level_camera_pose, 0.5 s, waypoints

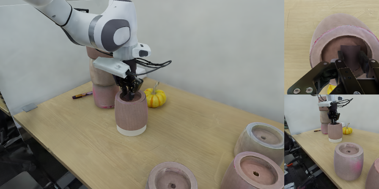R -56 391 631, 1 100 6, -80 -3 60, 31. Camera 556, 0 52 85, 100 0 0
R486598408501600506420497560031

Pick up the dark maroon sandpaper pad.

R488599408504600506419500559000
